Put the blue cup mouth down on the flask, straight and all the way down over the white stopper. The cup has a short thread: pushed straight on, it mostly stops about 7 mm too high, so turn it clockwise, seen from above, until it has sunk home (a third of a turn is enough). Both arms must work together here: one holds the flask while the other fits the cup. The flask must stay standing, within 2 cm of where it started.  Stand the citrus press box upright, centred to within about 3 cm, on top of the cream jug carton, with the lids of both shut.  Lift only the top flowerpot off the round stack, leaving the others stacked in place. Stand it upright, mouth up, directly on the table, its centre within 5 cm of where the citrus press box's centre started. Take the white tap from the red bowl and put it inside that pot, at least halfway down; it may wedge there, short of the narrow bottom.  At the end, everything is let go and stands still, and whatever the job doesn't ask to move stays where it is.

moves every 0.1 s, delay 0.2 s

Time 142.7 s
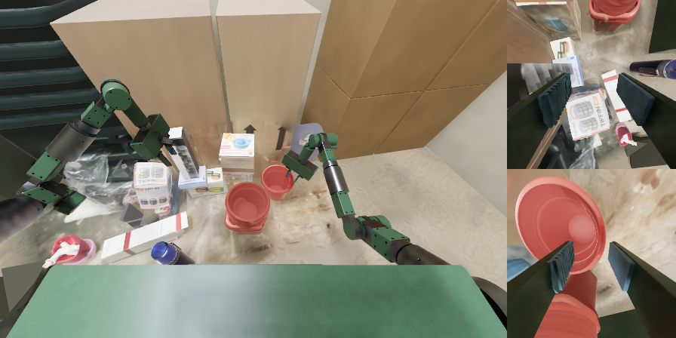C551 R546685381488599509578515439042e575631296 L415628365515599500498501400054e355597311 E500552

hold
hold
L495503497501499500500
L490505494502497500500
L479511487505493499500
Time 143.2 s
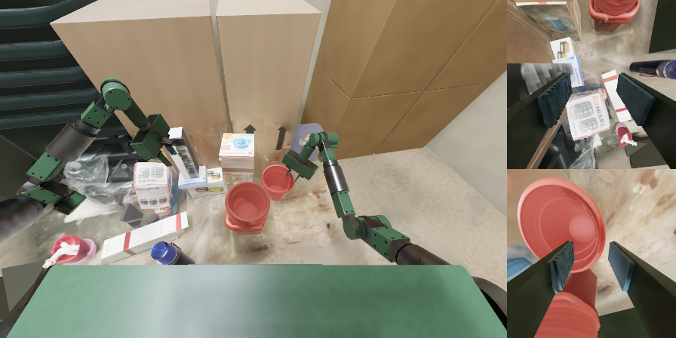C551 R546684381488599509578515439042e575631296 L414629364515599501498501400054e352598308 E500552

L471515481507491498500
L461521475508487498500
L455524471510484497500
L453526467511484497500
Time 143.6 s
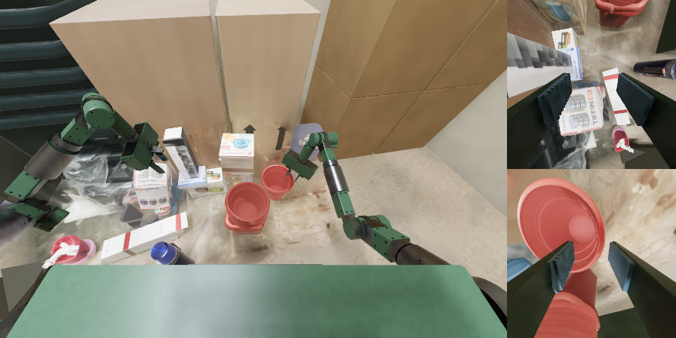C551 R546684381488599509578515439042e575631296 L402634357517598514513511402054e340603292 E500552

L452528466512483497500
L452529466512481497500
L453530465512480497500
L455532464513479496500
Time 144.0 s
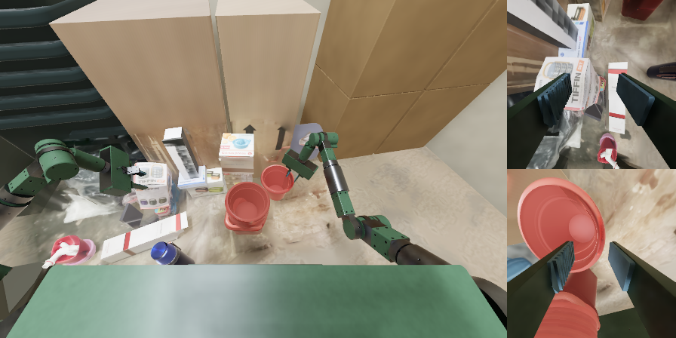C551 R546684381488599509578515439042e575631296 L382644344516591537540529413054e327610255 E500552

L455533462513479495500
L455533462513478494500e548526393
L456532463513478493500
L455530464511479493500
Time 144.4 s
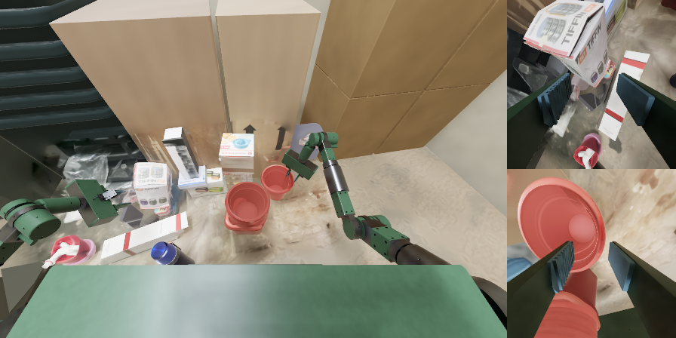C551 R546684381488599509578515439042e575631296 L362655331506579561567542439054e335618212 E500552

L454528464510480492500
L454526466509483492500
L453524466507485492500
L451521467505487492500
